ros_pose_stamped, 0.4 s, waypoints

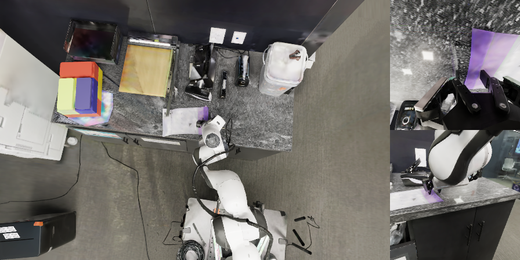R 789 294 15, 49 11 -86, -20 98 1, 44. Camera 420 322 1436, 20 2 -98, 18 -98 1
pose: {position: {x: 0.7886, y: 0.2940, z: 0.0146}, orientation: {x: -0.096, y: 0.960, z: 0.030, w: 0.260}}
gripper: {position: 0.0442}

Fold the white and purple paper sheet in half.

pose: {position: {x: 0.7882, y: 0.2938, z: 0.0142}, orientation: {x: -0.096, y: 0.960, z: 0.030, w: 0.260}}
gripper: {position: 0.0036}
